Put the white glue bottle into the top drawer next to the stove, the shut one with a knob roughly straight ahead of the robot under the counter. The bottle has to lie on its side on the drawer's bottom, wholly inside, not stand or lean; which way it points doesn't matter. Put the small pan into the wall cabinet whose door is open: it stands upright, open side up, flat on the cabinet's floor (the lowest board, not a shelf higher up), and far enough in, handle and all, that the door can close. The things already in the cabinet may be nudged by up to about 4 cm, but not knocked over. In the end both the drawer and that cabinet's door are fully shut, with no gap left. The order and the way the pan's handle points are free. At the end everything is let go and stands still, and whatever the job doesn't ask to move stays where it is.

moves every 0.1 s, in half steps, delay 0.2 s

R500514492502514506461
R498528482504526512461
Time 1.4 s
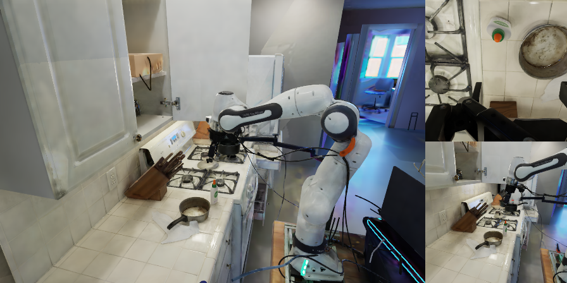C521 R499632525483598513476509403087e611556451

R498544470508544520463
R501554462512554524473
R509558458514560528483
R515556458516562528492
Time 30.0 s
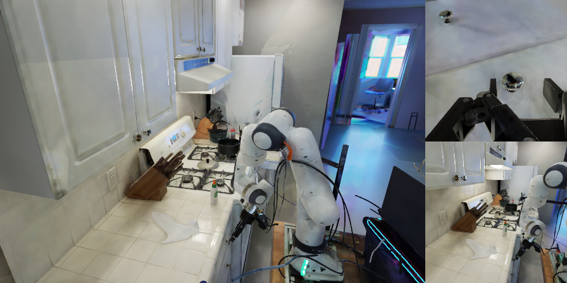C521 R524734493448583480476463410057e556571464

R488524504502498496460
R490512504502500498460
R490508500500500498460
R490506500500498498460
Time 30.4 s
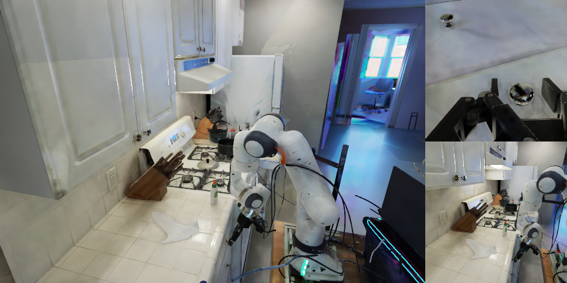C521 R523739493450584480476464410044e550576464

R494506502500498498465
R496506506500500498469
R496506506500500498469
R496506506500500498469
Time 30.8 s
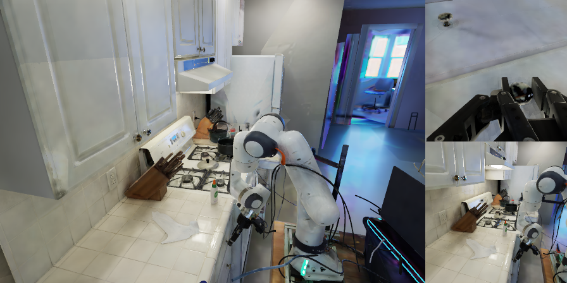C521 R522739492450584479476464410031e550576464

R496506506
R496506506
R496506506
R496506506
R496506506
R496506506
R496506506
R496506506
R496506506
R496506506
R496506506
R496506506
R520506498500496490490
R544504491498494484490
R582504481494490472490
R620502470491486462490
R649502462491486458490
R667502455491488456490
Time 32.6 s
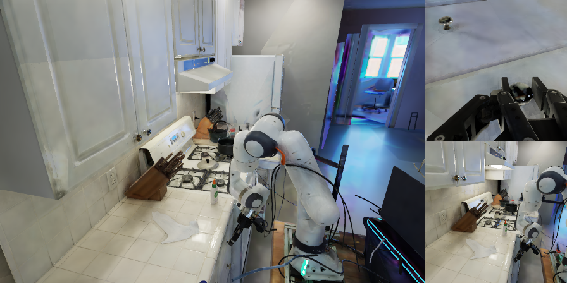C521 R526739491455586476478463410031e551575464

R675502453493490458490
R677502451495492462490
R675502453495494464490
R673502453495494466490
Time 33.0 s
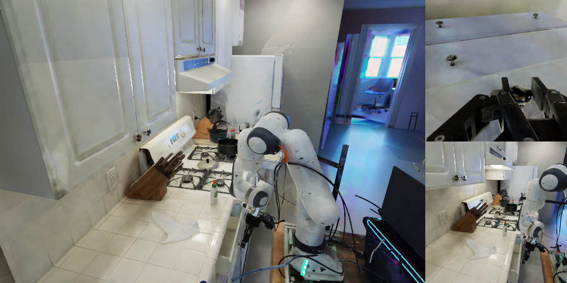C521 R544739487469590470479463410031e554573465

R653504457496494470490
R633504464498494474490
R600504472498494480490
R572504479498494484490
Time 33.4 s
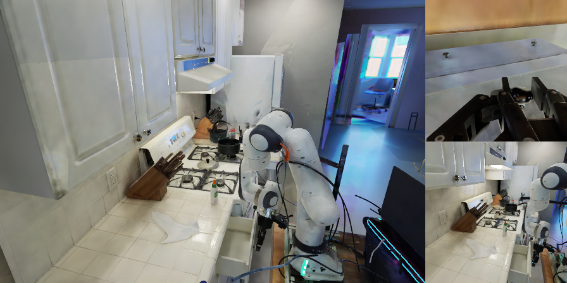C521 R561738482478592468476463410031e557571465

R554504485500494486490
R544504487500496486490
R542504487500496488490
R542504487500496488490
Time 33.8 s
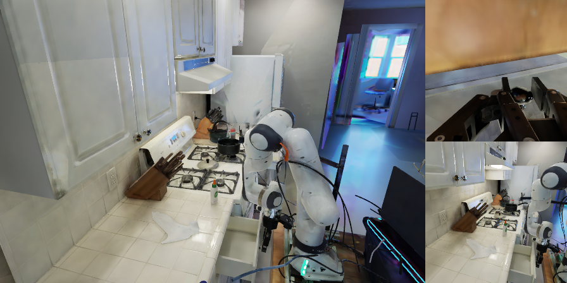C521 R565738481480592467476463410031e557571466

R542504487500496488490
R542504487500496488490
R526502494500496488518
R508500498500496488518
R508500498500496488518
R506500500500496488511
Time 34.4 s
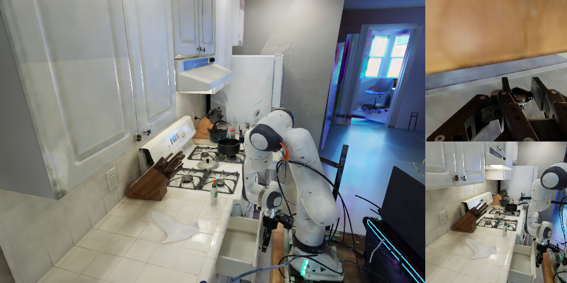C521 R565738481481592467476463410037e557571466

R508480510496498492500
R512460520494500494500
R512442530492504498500
R505430534492506504500
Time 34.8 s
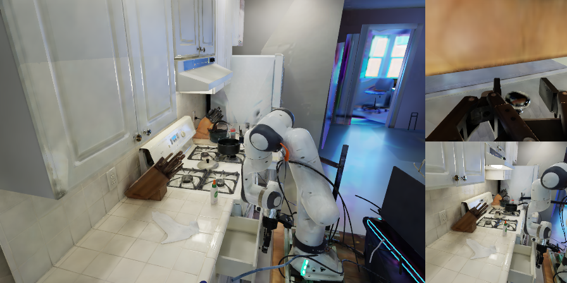C521 R567738481486592464478461410048e560570466

R500428528494508508500
R496430518494508508500
R494438512494508508500
R490444510496508506500
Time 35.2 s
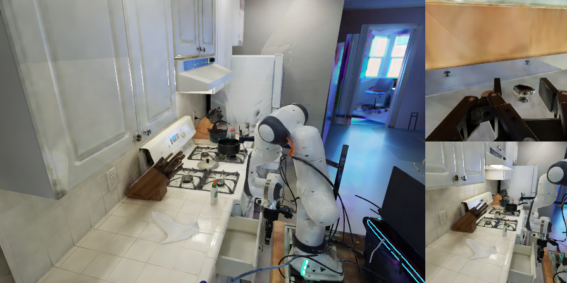C521 R570729488486591460478458412048e572564468

R488448512498508506500
R488450516498508506500
R488442526498508508500
R491432534496508510500
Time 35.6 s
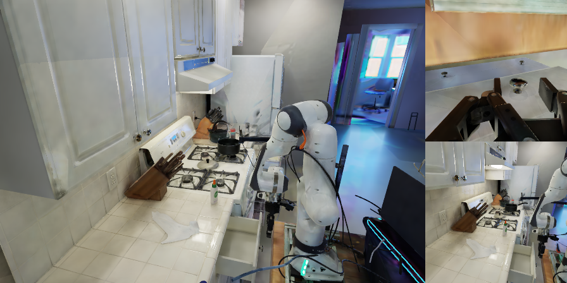C521 R572723490487589457479455413048e592559469

R477406546496506504539
R463382563496504500539
R417376559508500486536
R381378548516496474528
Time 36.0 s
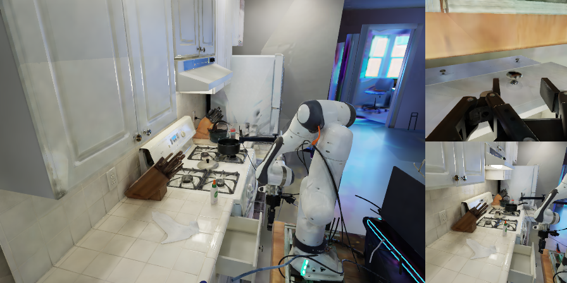C521 R571713495486588454479452415059e608558466

R360390530525500468510
R356402522531506463500
R370418522540522471493
R386428524544536479500
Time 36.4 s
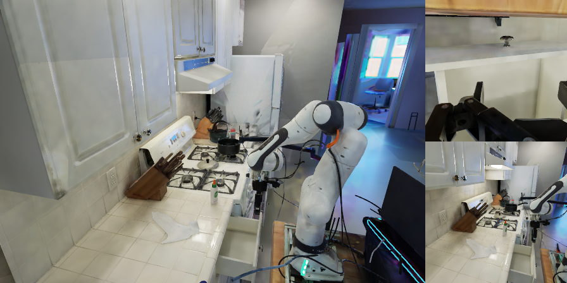C521 R552696501496593462475463411078e615557459

R406438528548548489500
R416444529550554499500
R427450531552558505500
R434454529552558507500
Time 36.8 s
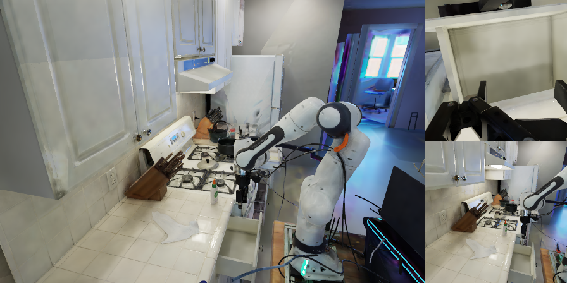C521 R535688504501598483456485411078e613557455

R442458523550556509500
R444462519548554509500
R446462519546552511500
R446464521546552511500
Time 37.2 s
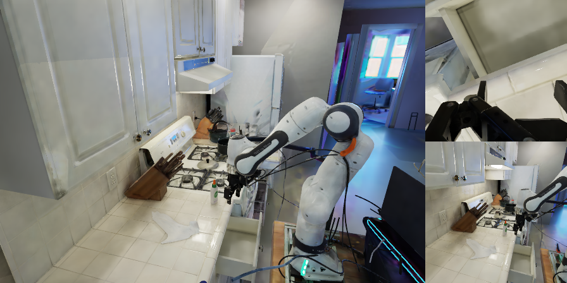C521 R524682507498600507434504425078e613557449

R446464523544550511500
R444464523544550511500
R438462527544548511500
R432462529544548511500
